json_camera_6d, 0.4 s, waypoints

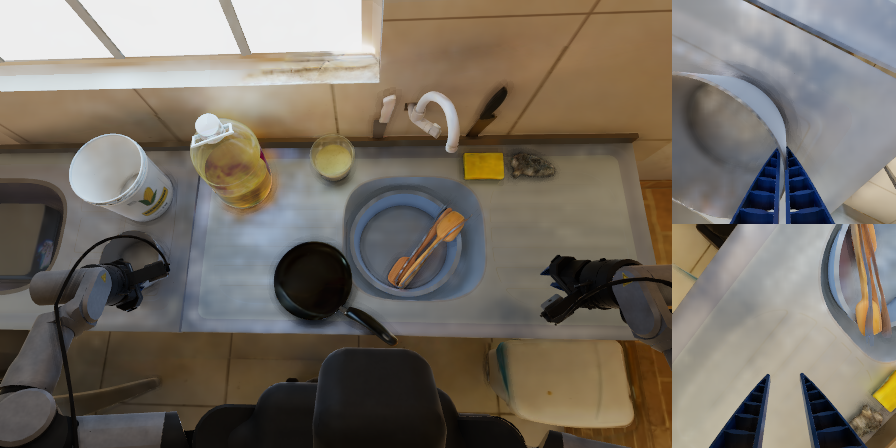R 488 124 917, -10 11 99, -67 -74 2, 30. L -509 161 1045, 0 13 99, 41 90 -12, 4. Camera 1054, -7 -29 -95
{"right": {"position": [0.488, 0.124, 0.917], "rotation": [-0.738, 0.658, -0.148, -0.667, -0.745, 0.020], "gripper": 0.030}, "left": {"position": [-0.509, 0.161, 1.045], "rotation": [0.911, -0.409, 0.057, 0.412, 0.904, -0.116], "gripper": 0.004}}

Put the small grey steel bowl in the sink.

{"right": {"position": [0.488, 0.124, 0.917], "rotation": [-0.739, 0.657, -0.146, -0.667, -0.745, 0.020], "gripper": 0.030}, "left": {"position": [-0.509, 0.162, 1.040], "rotation": [0.911, -0.411, 0.048, 0.413, 0.902, -0.122], "gripper": 0.000}}
